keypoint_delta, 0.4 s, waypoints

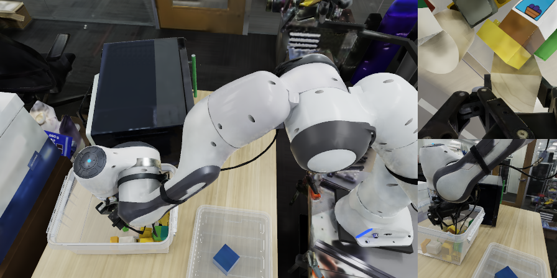R -261 801 371, -7 97 22, -67 12 -74, 53. Camera 849, 0 80 60, 100 0 0

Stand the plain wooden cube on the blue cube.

R505360492474504471528495531
